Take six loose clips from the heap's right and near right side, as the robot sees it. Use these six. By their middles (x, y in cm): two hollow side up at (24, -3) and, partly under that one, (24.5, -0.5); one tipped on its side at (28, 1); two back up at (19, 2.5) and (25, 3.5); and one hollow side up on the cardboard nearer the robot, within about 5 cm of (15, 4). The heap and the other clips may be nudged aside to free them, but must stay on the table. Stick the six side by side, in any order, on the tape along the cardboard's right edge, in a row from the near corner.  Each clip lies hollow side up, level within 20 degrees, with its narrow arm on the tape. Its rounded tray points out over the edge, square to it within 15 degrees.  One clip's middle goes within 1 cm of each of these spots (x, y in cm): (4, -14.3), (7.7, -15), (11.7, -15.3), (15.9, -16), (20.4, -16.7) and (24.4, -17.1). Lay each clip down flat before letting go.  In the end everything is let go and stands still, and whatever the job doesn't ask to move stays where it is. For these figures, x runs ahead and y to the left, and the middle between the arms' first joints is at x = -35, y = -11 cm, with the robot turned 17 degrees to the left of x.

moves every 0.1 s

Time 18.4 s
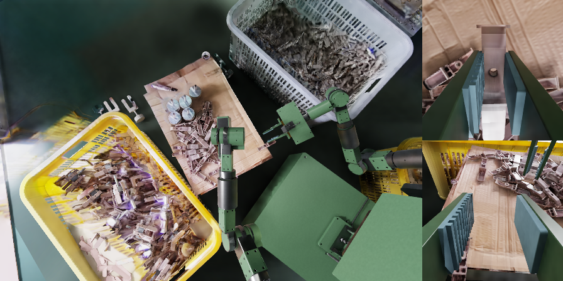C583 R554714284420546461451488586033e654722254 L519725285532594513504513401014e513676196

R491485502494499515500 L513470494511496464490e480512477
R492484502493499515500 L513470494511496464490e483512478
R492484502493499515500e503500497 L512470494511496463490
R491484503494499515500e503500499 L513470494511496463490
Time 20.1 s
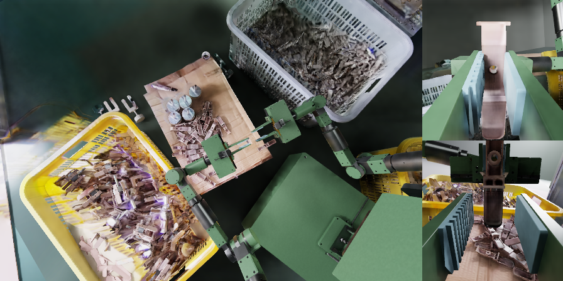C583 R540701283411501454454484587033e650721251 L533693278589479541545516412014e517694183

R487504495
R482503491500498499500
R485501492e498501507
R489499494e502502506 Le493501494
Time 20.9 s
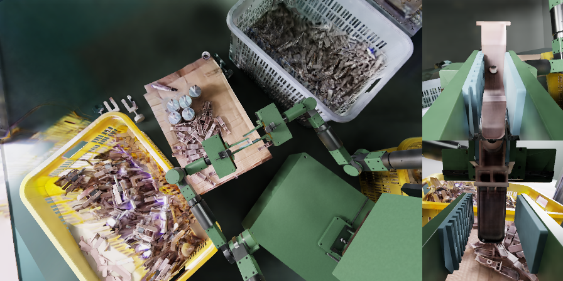C583 R532703280413503451451484586033e647721253 L533692278589478541544517412014e515694181

R500500500500500500467e507503506
R500500500500500500467e508503507
R500500500500500500482 Le493501494
R500500500500500500482 Le492501494
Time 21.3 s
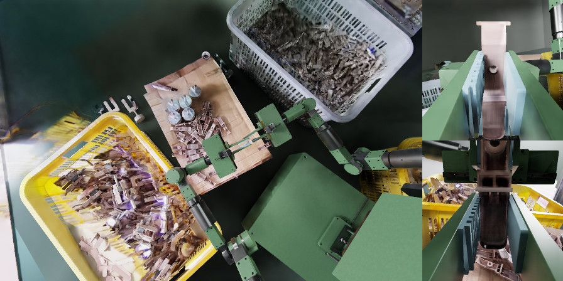C583 R532702279413502451451484586019e648721255 L533692278589478541544517412014e514694181

R500500500500500500482
hold
L500500500500500500514
L500500500500500500514
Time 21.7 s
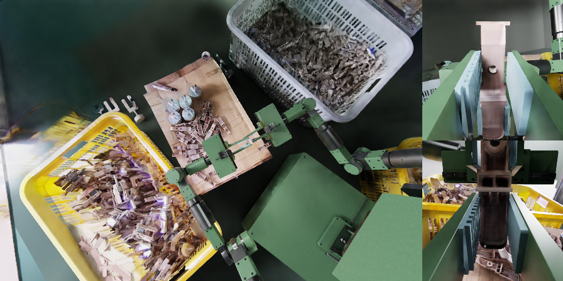C583 R532702279413502451451484586019e649721255 L533692278589478541545517412019e514694180

Re506502505 L499500500500500500508
R501500501e507502505 L498500499
R510503505501500498490 L488503494e487496494
R518504509502501496490 L479505490e481492494
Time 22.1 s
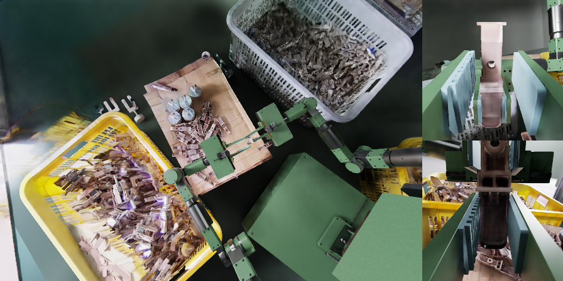C583 R534703280413504451451484586019e651722257 L530694277589478540544516412028e510693179

R524516511507502485490 L473506488
R526526511511502476490 L472506489499499501500
R527532511514503470490 L476512499492495506500
R527536509516503467490 L482517508486491512500
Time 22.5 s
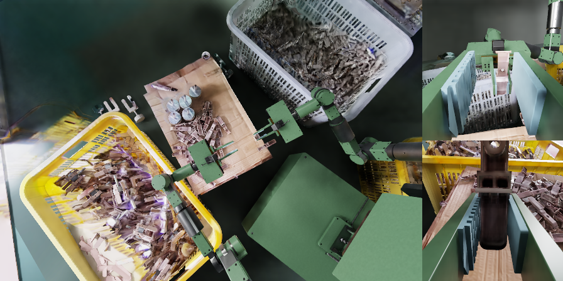C583 R545715285420544459450491586019e657724267 L519697275588487546548512413028e504691176

R527536509517503466490 L483525515480487517494
R526535510517503466490 L481530519475485520494
R526534510517503466490 L481531521473484522500
R526535510517503465490 L481531521474484523500
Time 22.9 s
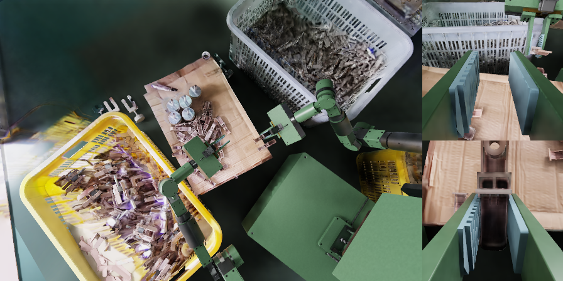C583 R557730288454586477451497587019e650722281 L512709283573532561565497424023e500694169

R523534509515502470490e477491529 L480531521474485523500
R520534508512502475490e484492524 L480530521473485522500
R513531505508501484490 L480528521474485522500e498475531
R505526502504500493490 L480528521474485523500e506470542
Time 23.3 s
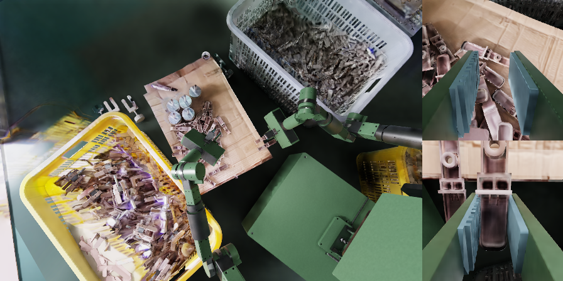C583 R564743290483598491453500588019e644720288 L503723292540575552583494444023e498686176

R502519501 L484528521477488520500
R501513501 L489527520481490516500
R500507500 L496526515489494509500
R500503500 L502522512496499504500
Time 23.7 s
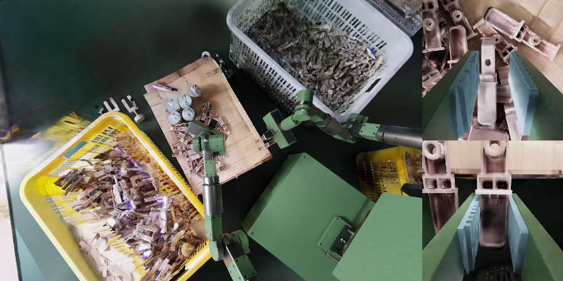C583 R564747290484598491453500588019e646720287 L500735299519591537589500455023e504675192

L502516507
L502509504
Re503500507 L500504502
Re503500506 Le496497499
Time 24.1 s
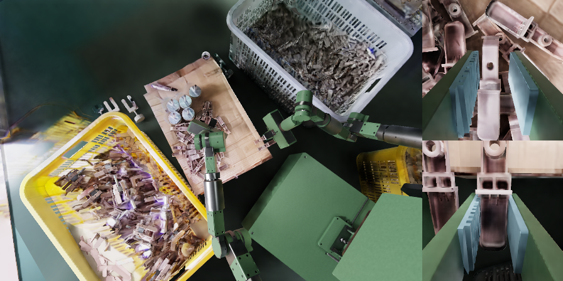C583 R565748290484598492453500588019e646720288 L500739300518592536590499456023e506674194

Le495498498
hold
hold
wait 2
R501502500
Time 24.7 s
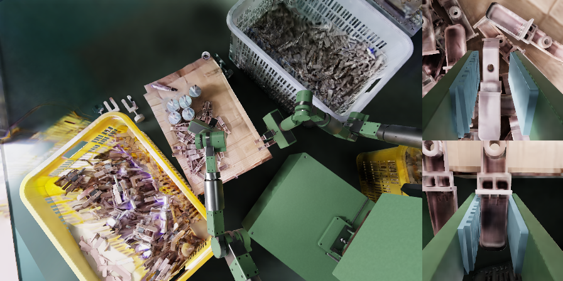C583 R565748291484598492453500588019e646720289 L500738301518592536589500455023e505673194

R502503500
R502503501
R501502501
R501502500
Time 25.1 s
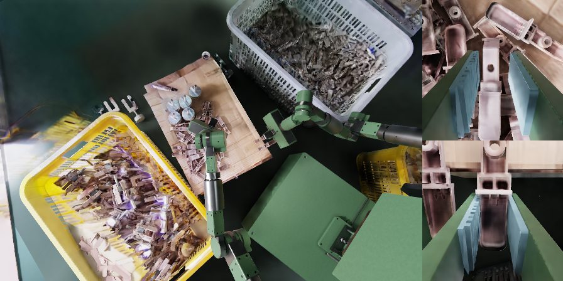C583 R565749291484598492453500588019e647721289 L500738301518592536589500455023e505673194

R500503500
R500504500
R500503500
R500503500
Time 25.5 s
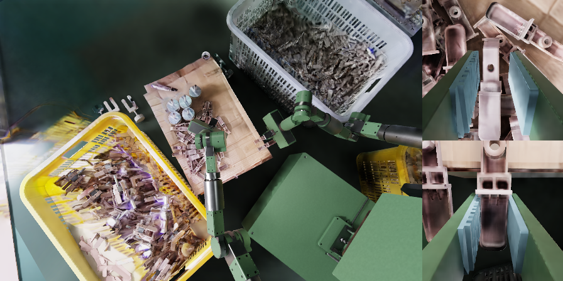C583 R565750291484598492453500588019e648721289 L500738301518592536589500455023e505673194

R500503500e503500506
R500500500
R500500500
hold
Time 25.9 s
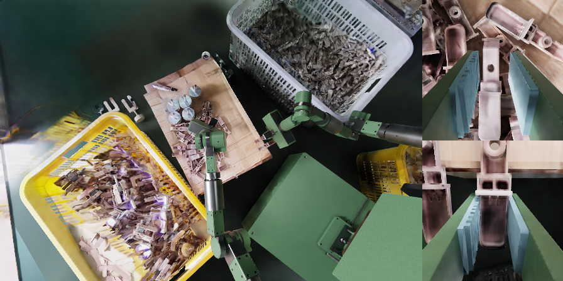C583 R565750291484598492453499588019e648721290 L500738301518592536589500455023e505673194

hold
R500500500500500500514 L500503501
R500500500500500500508 L500506503
L501511505
L503515507
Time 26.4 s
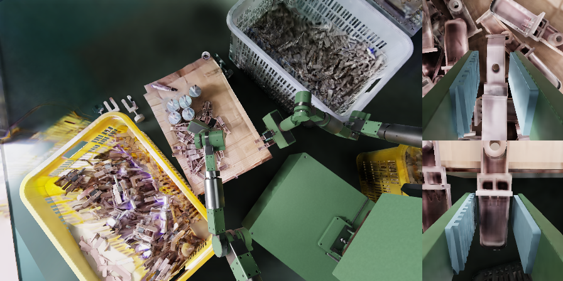C583 R565750291484598492453499588028e648721290 L499741301517592536590500455023e506672195

R502491501 L503513506e505491509
R503482502 L502508504e502491507
R503474502 L500504502
R504470503 L501503501
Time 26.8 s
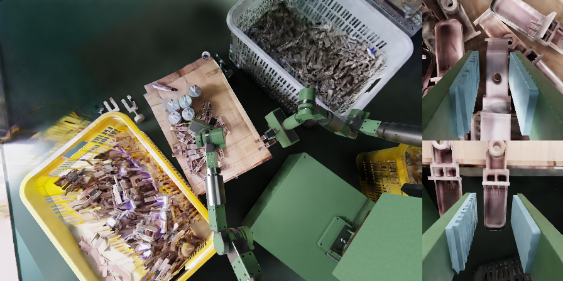C583 R566743292484598492453499588028e646720292 L500746303517592536590500456023e507670197

R501474503497500503500e494495514 L501501501499500500477
R497480502495500505500e500497513 L500500500499500500477
R492483504491501509506 L500500501500501500486
R487484503486501513506 L500501500500501500486
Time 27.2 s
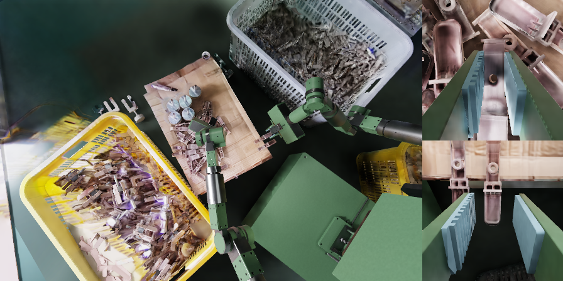C583 R564734292474595481453504588032e646719295 L500746303517592535589500455015e508669198

R486484503484501515500 L500500500500500500486
R486483503484502516500
R486482503484502516500e514504497 L500496500
R486482503483501515500e512503497 L500491500
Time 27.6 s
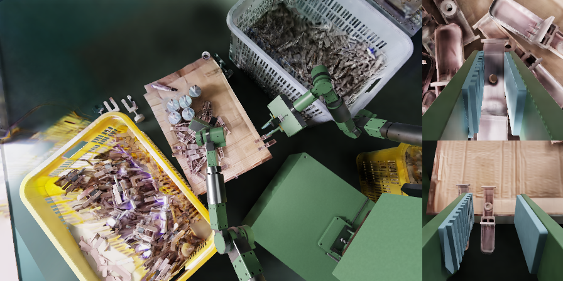C583 R558726293452579461452514587033e651720292 L501745304518592535589500455015e508669198

R486482504483501515500 L500480500
R486482503484501515500 L500472500
R486482503484501516500 L504469498507500494490
R486482503483501516500 L508469496512500488490
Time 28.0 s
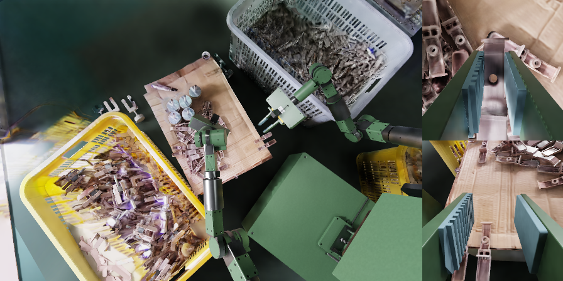C583 R552719295436555446449522583033e652721288 L503732304523588542589498454015e503672192

R486481503483501515500 L512469492519499481490
R486481503483502515500 L516467491524499475490
R485481503484502515500 L516468487526499473490
R485481503484501516500 L518466488527499472490
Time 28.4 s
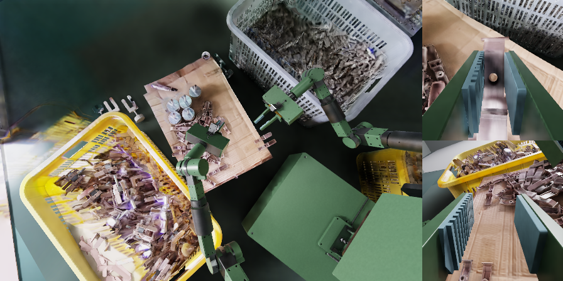C583 R546711296426524437444529577033e649722282 L510717300550555567585482451015e502690175

R486480504483501516500 L519465488526499472490
R486480504483501516500 L518464489526499472490
R484481501485501514500 L518463490527499472490
R482482498486501513500 L519463489527500471490
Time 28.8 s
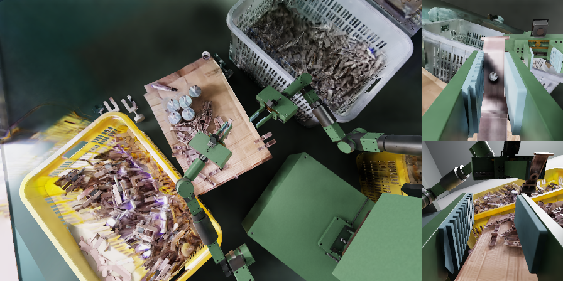C583 R539703297423493436438533571033e643720277 L517701295561501579576470442015e514704167

R482487493491500509500 L518465489525500472490
R483491490495500504500 L517465490524500473490
R488494492 L513475493518500481490
R492497494 L508485496511499488490
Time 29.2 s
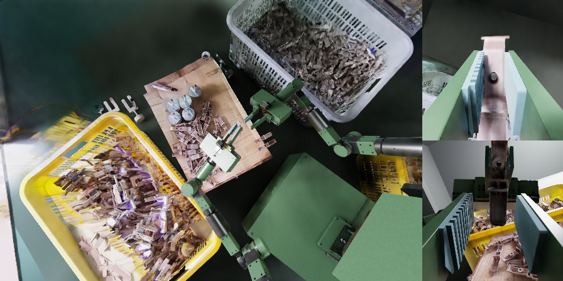C583 R534699295424483438436534569033e638719273 L524689292555459573565465432015e529708170

R496499497 L503493498505499495490
L501498500e498500499
Le495500498
hold
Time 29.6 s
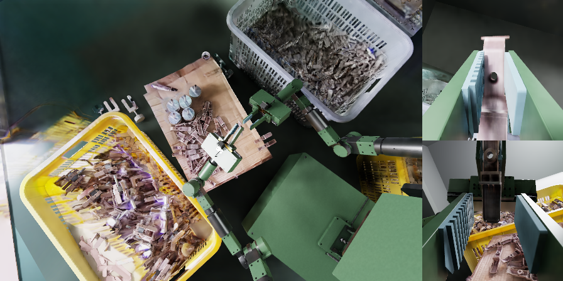C583 R533699294424483438436534569033e637719273 L524688291553455572564466431015e530709171

hold
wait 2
R499500496502503500500
R498500492504505499500
R491499487503504499500
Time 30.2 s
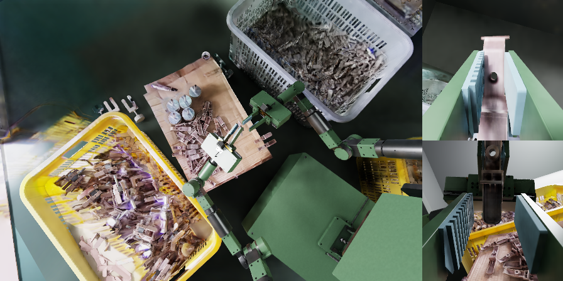C583 R532699292421486441440532573033e638719269 L524688291553455572564466431015e530709170

R484497485502503499500
R486497487 Le491500495
R489497491 Le489500494
R492498494
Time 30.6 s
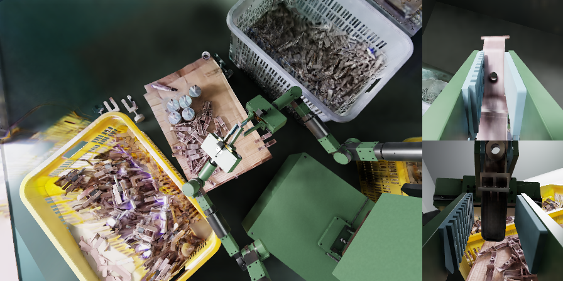C583 R526698288419487442441531575033e636718265 L524688291553455572564466431015e528709169

R494499496
R497499498
hold
R500500499500500500467
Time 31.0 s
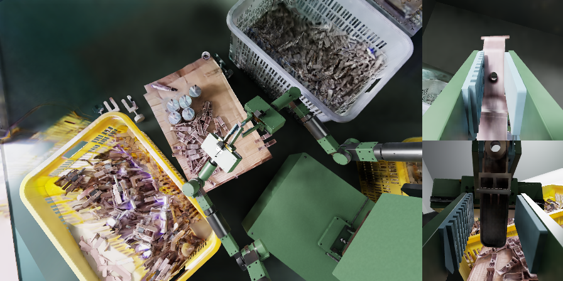C583 R525698287419487442441532575026e636718265 L524688291553455572564466431015e528709169

R500500499500500500467e505502504 Le491499495
R500500500500500500481e505502505 Le490499495
R500501500500500500482
R500500500500500501482
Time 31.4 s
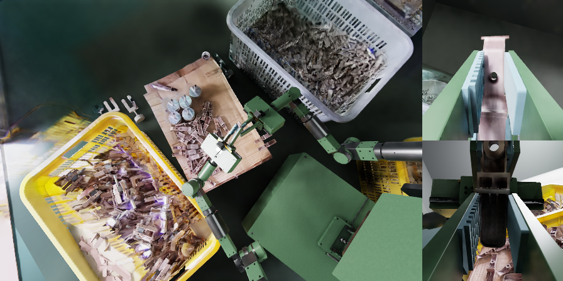C583 R525698287419487442442532575019e637718266 L524688291553455572564466431015e526709168

hold
L500500500500501499514
L500500500500500499514
L499500499500500500508
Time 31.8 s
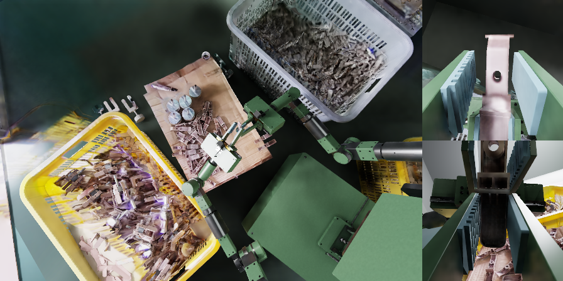C583 R525698287419487442441531575019e637719266 L524688291553455572564465431028e525709167

R501500501 L499501498e492499495
R509503506501500498490 L493506490e491501490
R516507511503500496490 L486511482
R522519512511499488490 L480514468
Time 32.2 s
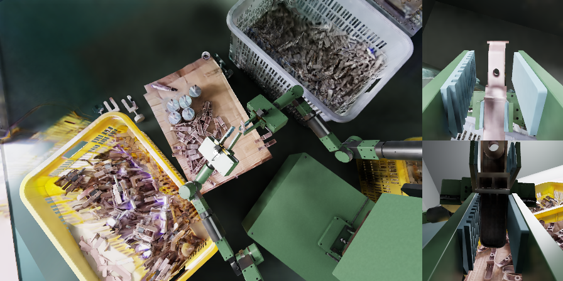C583 R528699288419490442442531575019e639719267 L521690288554455571563466431028e523709165

R526528511518498481490 L476514457
R527534511524498476490 L475511447
R526537509527497473490e521502544 L476507441
R527538510528497472490e514498545 L477506438
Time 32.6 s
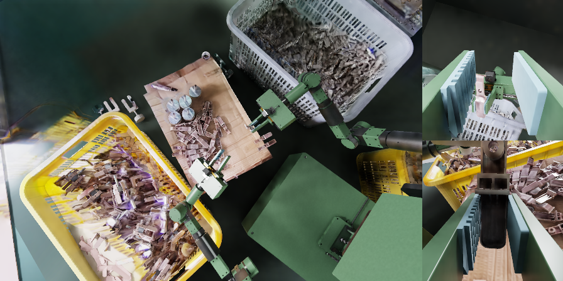C583 R540715293428542445450524583019e648721284 L510694264553455572563465431028e520715147

R527538511528497473490 L478504439e504510459
R527536511527497473490 L480503444e506508465
R527535511527498472490 L482503450
R526535510527497473490 L489502468
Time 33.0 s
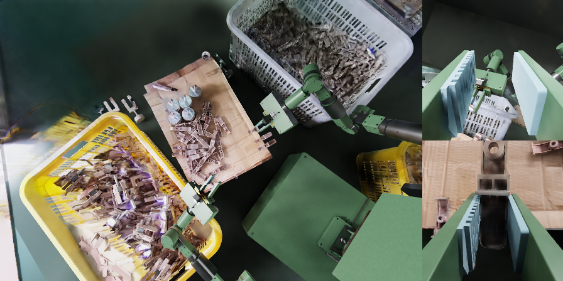C583 R552730296457585468454510588019e647718298 L501695242553455572564465431028e520718132

R525536510526497474490 L494501483
R519534508520498480490 L498500493
R513531506513498487490 L499500498
R507526503506499493490
